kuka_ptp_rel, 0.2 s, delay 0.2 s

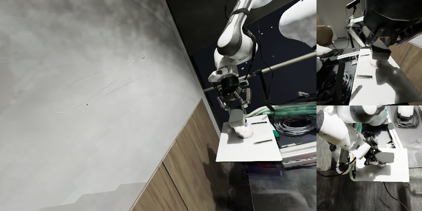R joints 52 -36 -84 -166 -3 146 -107, 319 13 155, 4 60 -80, 100 -8 -2, 51. Camera 238 599 437, 60 -78 -17, -76 -48 -45

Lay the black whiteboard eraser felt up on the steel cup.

PTP_REL {A1 -0.37, A2 0.49, A3 0.63, A4 -0.16, A5 1.10, A6 0.16, A7 -1.01}
GRIP(11.1)
